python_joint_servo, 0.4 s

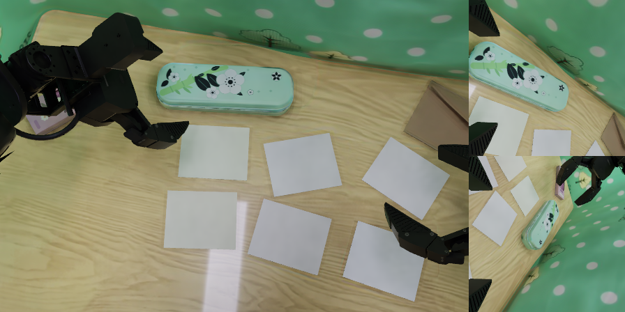R joints 35 -25 -24 -141 -16 37 55, 350 -197 126, 52 70 -49, 78 -62 -5, 108. L joints -24 54 -30 -128 27 62 -30, 448 126 92, 40 -49 -77, -87 -46 -15, 108. Camera 150 3 766, 29 4 -96, 12 -99 0
right.servo_j([0.611, -0.444, -0.416, -2.470, -0.277, 0.645, 0.951])
right.gripper.move(0.108)
left.servo_j([-0.425, 0.950, -0.532, -2.239, 0.478, 1.079, -0.526])
left.gripper.move(0.108)

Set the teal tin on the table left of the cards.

right.servo_j([0.541, -0.513, -0.300, -2.376, -0.266, 0.538, 1.020])
left.servo_j([-0.749, 0.880, -0.854, -2.009, 0.281, 0.934, -0.822])
